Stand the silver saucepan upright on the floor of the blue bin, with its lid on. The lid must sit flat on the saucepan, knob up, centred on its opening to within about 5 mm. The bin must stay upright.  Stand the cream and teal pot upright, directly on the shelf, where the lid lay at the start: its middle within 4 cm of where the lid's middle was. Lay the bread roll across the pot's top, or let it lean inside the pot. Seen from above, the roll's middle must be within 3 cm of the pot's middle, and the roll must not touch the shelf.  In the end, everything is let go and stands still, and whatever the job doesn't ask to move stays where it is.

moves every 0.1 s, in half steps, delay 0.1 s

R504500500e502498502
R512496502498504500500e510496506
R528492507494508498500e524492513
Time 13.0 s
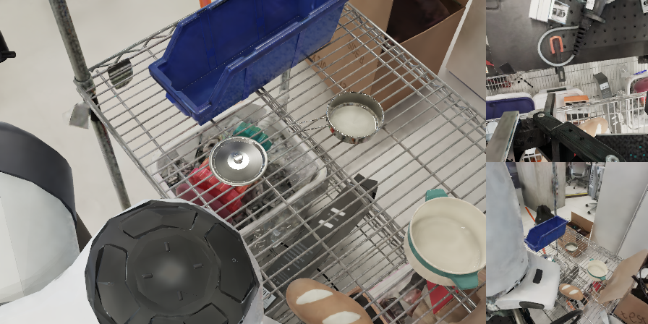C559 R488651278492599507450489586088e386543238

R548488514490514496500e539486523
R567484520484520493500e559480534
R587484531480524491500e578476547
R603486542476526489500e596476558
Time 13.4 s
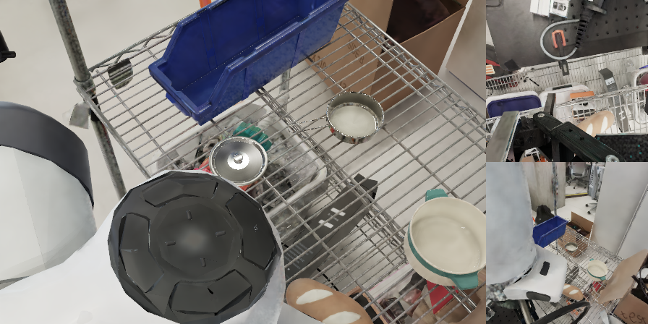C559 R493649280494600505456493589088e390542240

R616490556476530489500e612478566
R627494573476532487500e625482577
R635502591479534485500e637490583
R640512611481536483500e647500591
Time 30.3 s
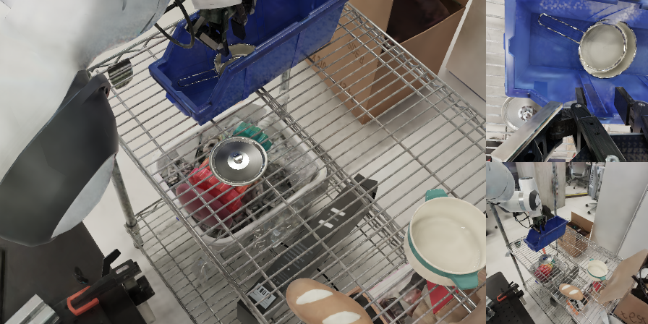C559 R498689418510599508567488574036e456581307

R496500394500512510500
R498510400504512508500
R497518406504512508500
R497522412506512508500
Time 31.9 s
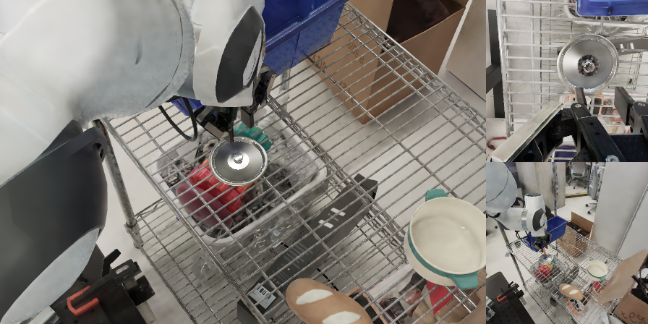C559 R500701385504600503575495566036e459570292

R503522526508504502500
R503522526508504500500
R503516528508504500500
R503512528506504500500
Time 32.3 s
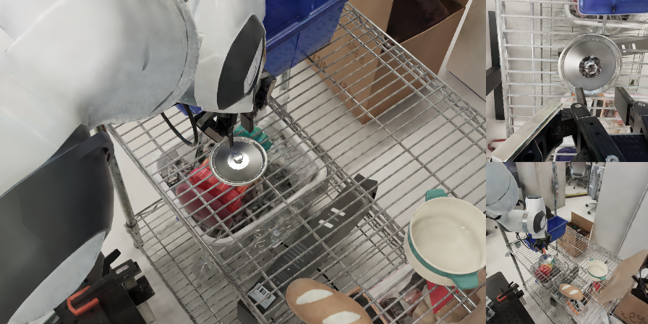C559 R500703385503600503575496566036e460571293

R503508528506504500500
R505506528506502500500
R505504528506502500500
R505504528506502500500
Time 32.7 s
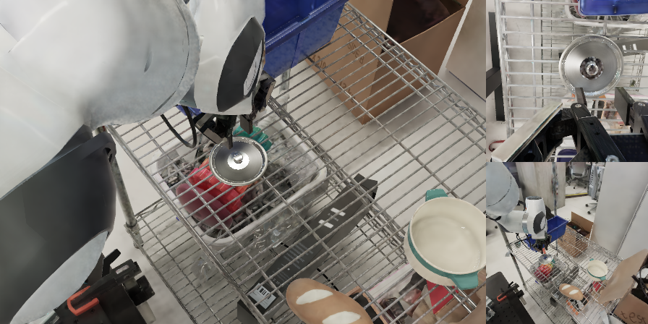C559 R500704385503600503576496565036e460571293

R505504526506502500500
R505504520
R503504514
R502502506
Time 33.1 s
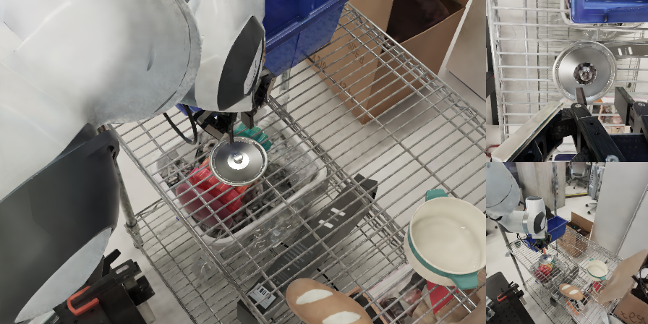C559 R500704388503600506576494565036e460572294

hold
hold
hold
hold
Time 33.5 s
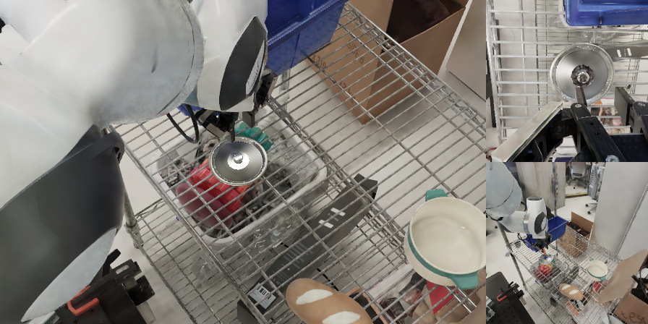C559 R500705389503600506576494564036e461573294

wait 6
R498522496
R498544494
R498566494
R500578496
R500574498
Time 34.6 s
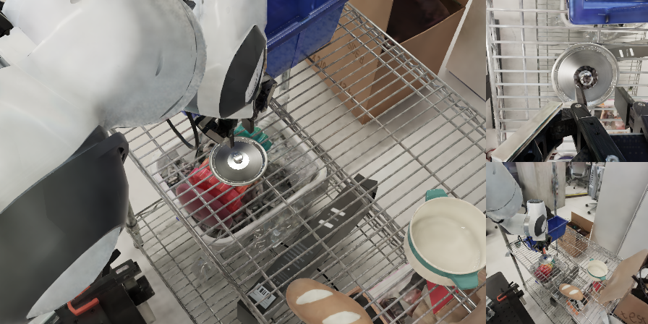C559 R500709388502600506577495564036e461575295

R504564502
R508552506
R512542508
R512534508
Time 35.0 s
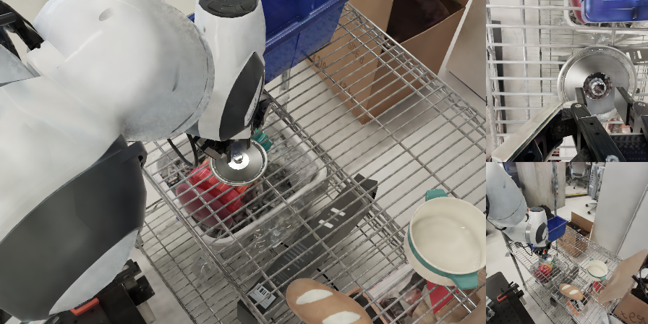C559 R499718387501600506577496564036e463579298

R512532508
R512524506
R512524506
R510526506
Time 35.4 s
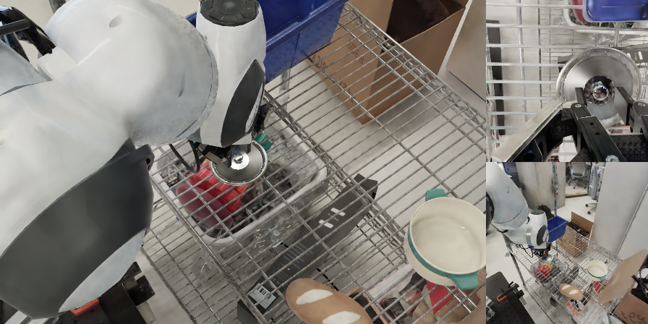C559 R499721387501600506576496564036e464581299

R510528506
R510524506
R510520506
R510514506
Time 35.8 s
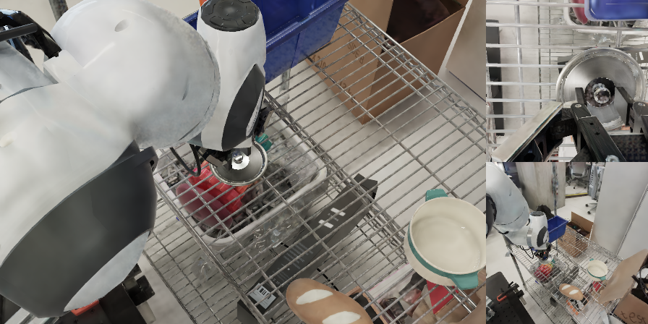C559 R499723387501600506576496564036e464583299

R510512506
R508510506
R504508504
R502504502
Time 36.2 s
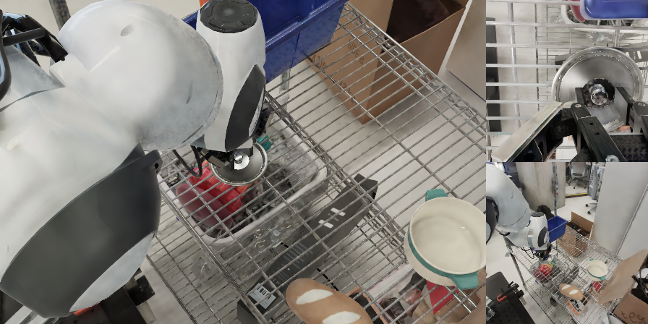C559 R500724388502600506576494565036e465584300

hold
hold
hold
hold
R498500498500500500464
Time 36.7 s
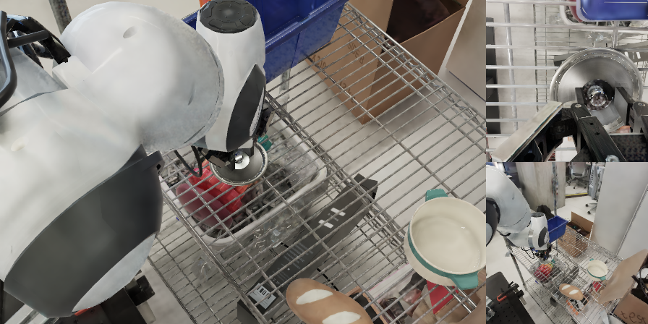C559 R500724388503600506576494564036e465584300

R498498498500500500464
R498498498500500500466
R498500498500500500476
R498500496500500500483
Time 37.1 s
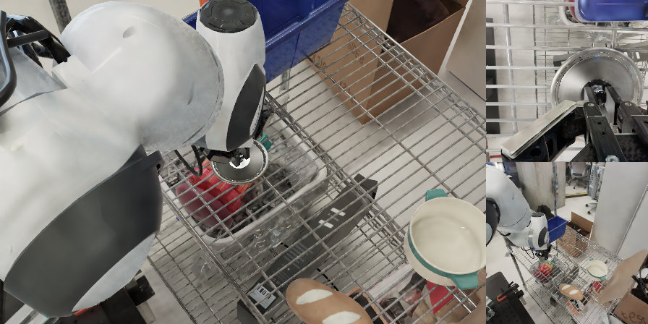C559 R500724388503600506576494564016e465584300

R498500496500500500484
R498474498500500500484
R498450498
R498408496
R496368496
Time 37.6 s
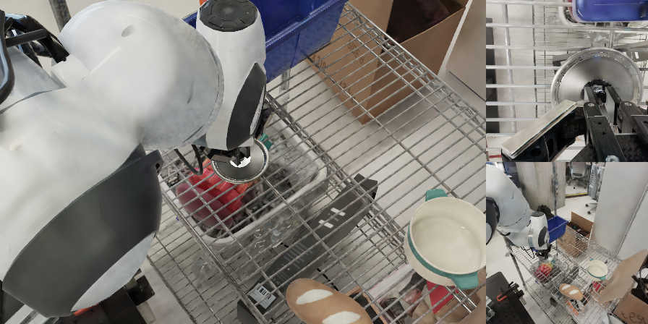C559 R501723389504600507576493564016e465583299

R492340488
R487326480
R485326483496500506490
R484332491496498506490
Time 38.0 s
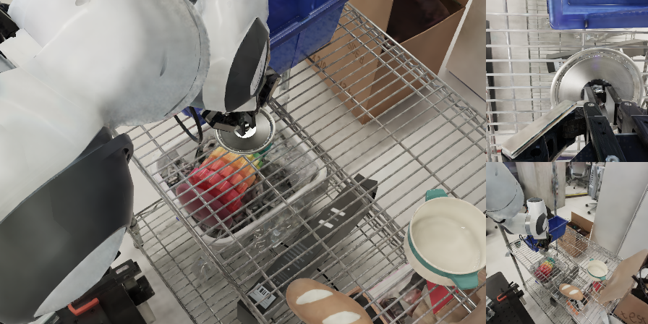C559 R503703391506600508577490563016e461574295

R486358509496496506490
R487380528496496506490
R492412548496496508490
R498436564498496508490
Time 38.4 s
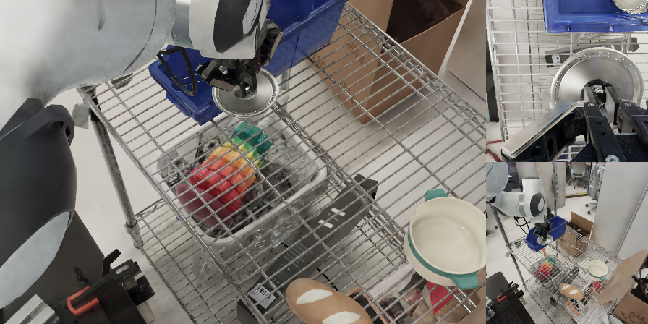C559 R503681395507600507577490563016e456566292

R501460578498496510490
R503478590500496510490
R506496598500496512490
R510508598500496510490
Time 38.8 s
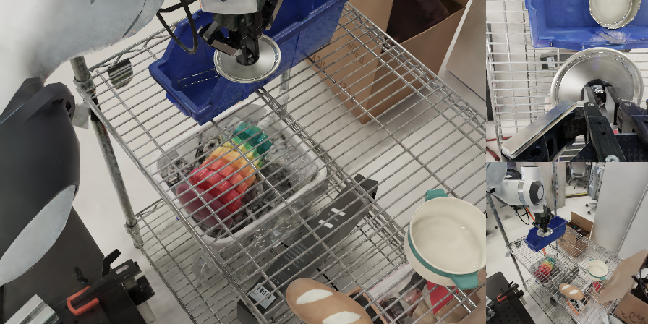C559 R504676406507600507577490563016e455570297

R511510574500496510490
R512512566498496508490
R514510559498496508490
R514506557498496506490
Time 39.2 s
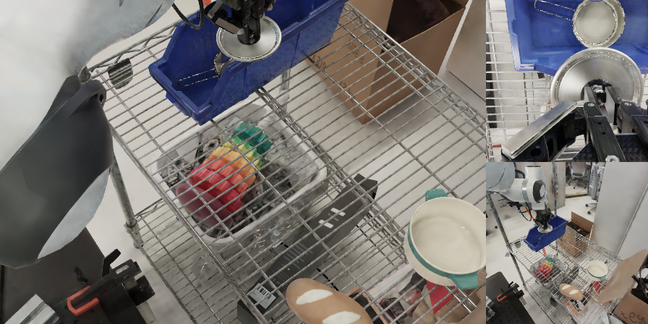C559 R504678415506600507577491563016e457578304

R512502544498496506490
R511502538498496504490
R511500532498496504490
R509500528498494504490
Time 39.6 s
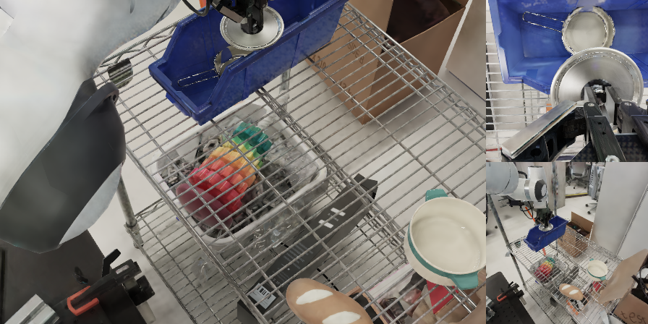C559 R506680421505600507578492562016e457585309

R509498524498494504490
R507498522498494504490
R507498514498494504490
R508498512498494504490
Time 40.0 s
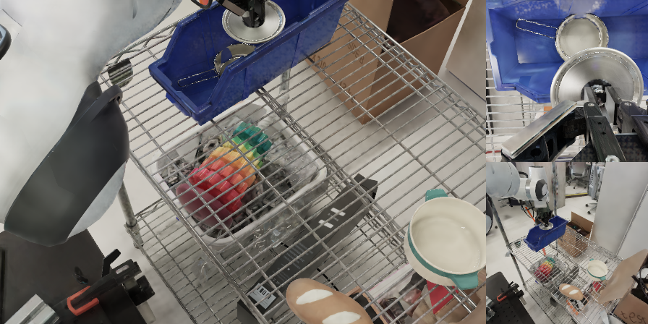C559 R506680426505600507578492563016e456590312

R508498512498494504490
R506496510498496504490
R504496506498496504490
R504496502496494504490
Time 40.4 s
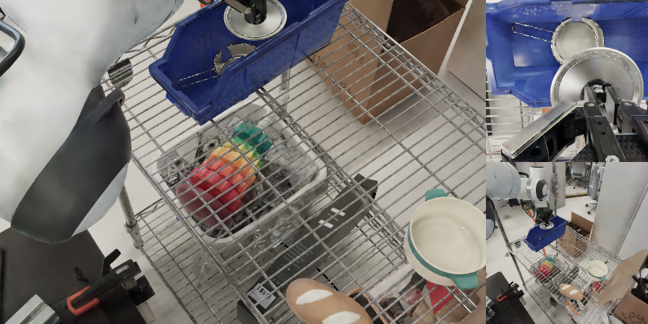C559 R507681427505600507578492563016e456592314

R502496498496494504490
R502494496496494504490
R502494496498496504490
R502494498
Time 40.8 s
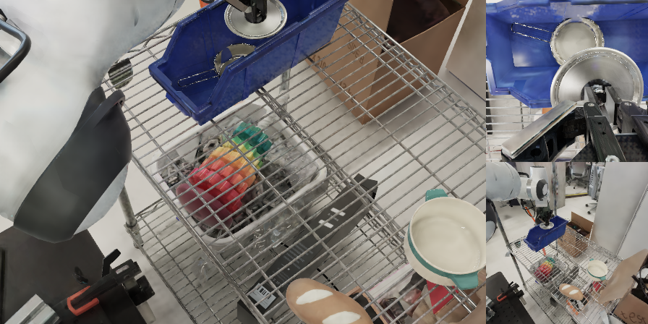C559 R507681428504600506577493563016e456594314

hold
R496500500
R494500502
R492500502
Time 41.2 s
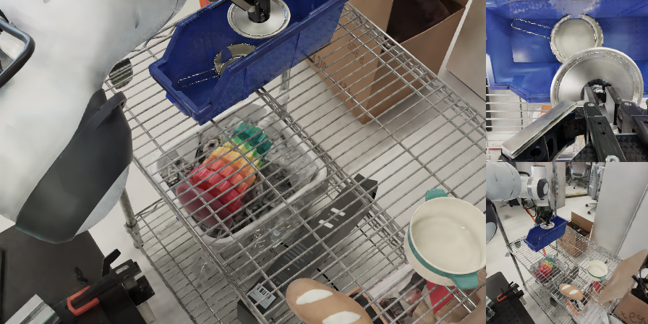C559 R508680427504600506576493564016e456594315

R492500502
R494498500
hold
hold
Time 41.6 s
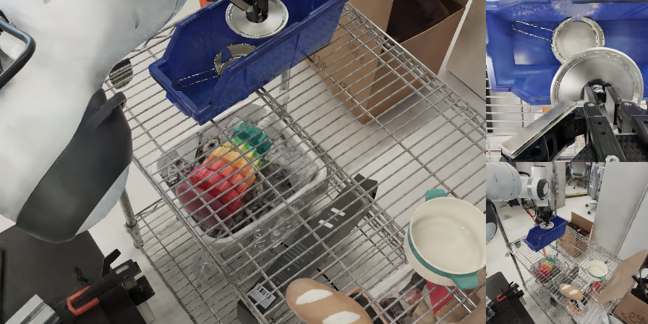C559 R507680427503600506577494564016e456595315

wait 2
R483500517
R467502537
R460526547
R462550549
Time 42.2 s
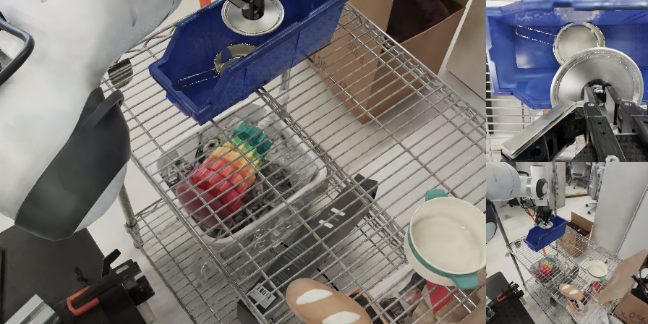C559 R505680429502600506576494565016e455596316

R479580535
R497598520
R512606510500506496490
R518604511502506494490
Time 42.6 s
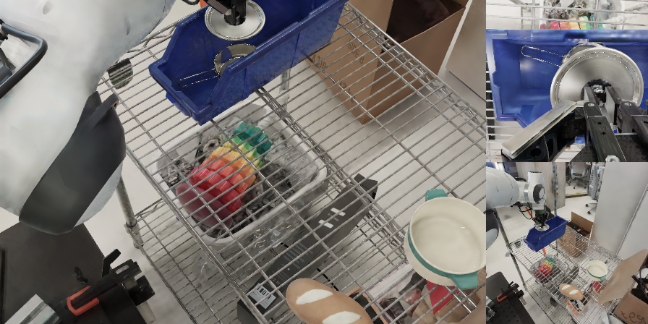C559 R499690433500600505575497566016e453603320

R520598511502504492490
R518586513502504490490
R516570513502502490490
R515558515502502490490
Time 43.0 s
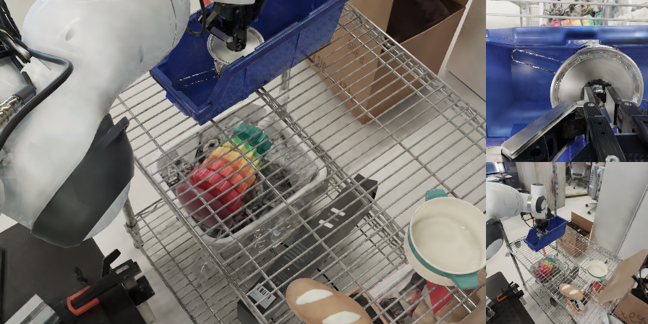C559 R499704433499600505576498565016e453611321

R518546513502502490490
R520538513502502490490
R520532511502500490490
R520530511502500488490
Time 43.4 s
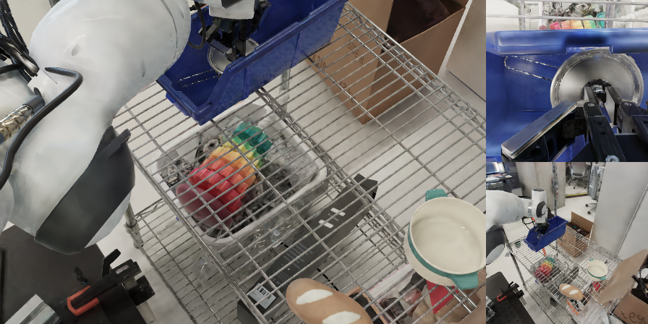C559 R499711433498600505577498564016e453616322

R518524509502500488490
R518522509500500488490
R516522507500500490490e490528508
R518524509500500490490
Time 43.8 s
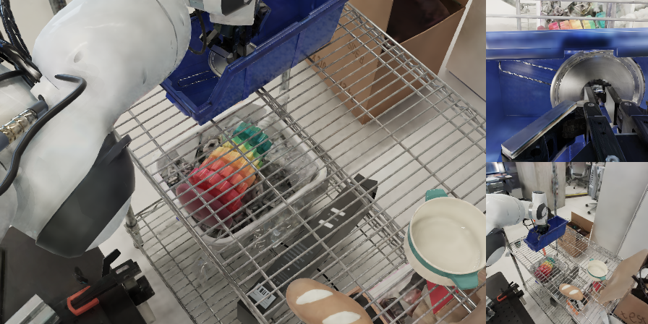C559 R499713434499600506577497564016e452618323

R516522507500500490490
R516518507500498490490
R514512505500498490490
R516508505500498490490
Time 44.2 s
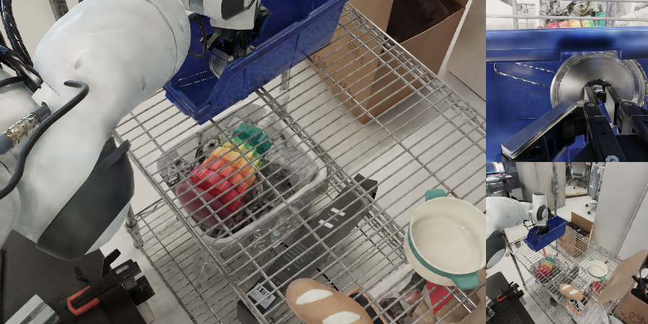C559 R499716434499600506577497564016e452620323

R516506505500498490490
R516506505500498490490
R512506504500500492490
R508506504500500494490
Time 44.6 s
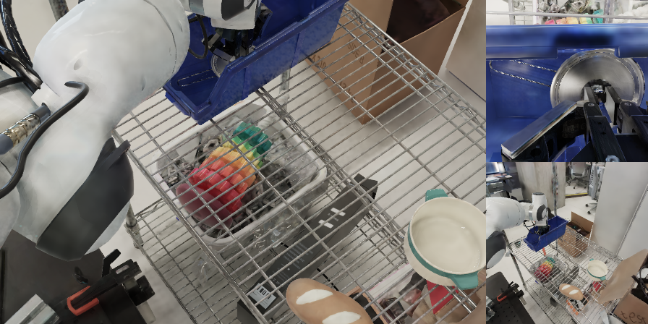C559 R500716434501600506576496565016e452621323

R504504502
hold
hold
hold
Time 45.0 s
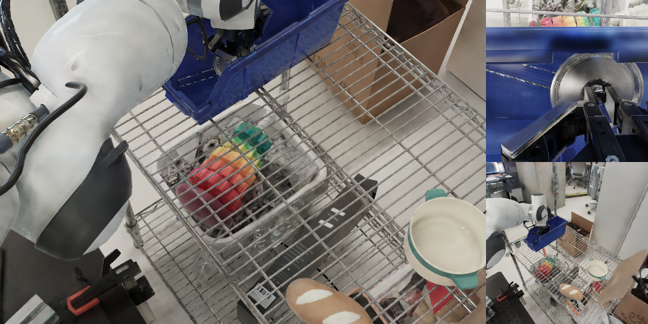C559 R501716435503600506575494565016e451622323

hold
R500500500500502500520
R500500500500502500520
R498500500500500500520
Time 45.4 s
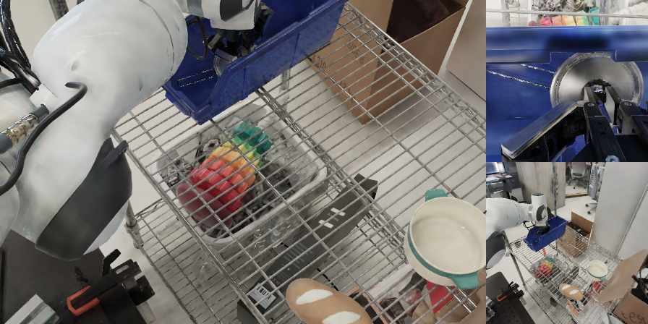C559 R501716435503600506576494565020e451622323

R500500500500500500512
R498472500
R498446500
R500400496
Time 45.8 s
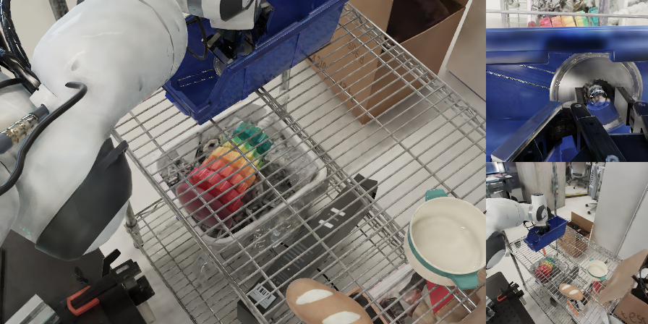C559 R501715435504600507576493564036e451620323

R498362492
R501340472494498504500
R502334450492498506500
R511362428490498508500
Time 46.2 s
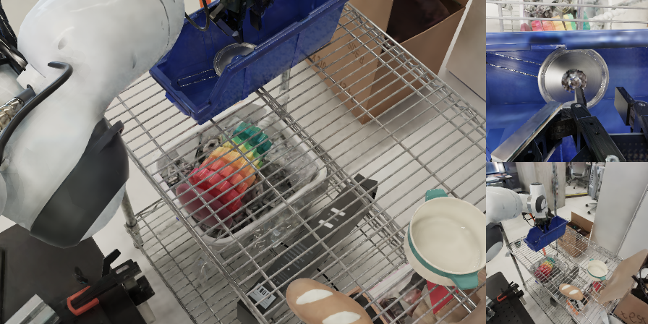C559 R505696437506599509576489564036e452611322

R515392412490498508500
R520430399492498508500
R520454393492496510500
R520474389494494510500
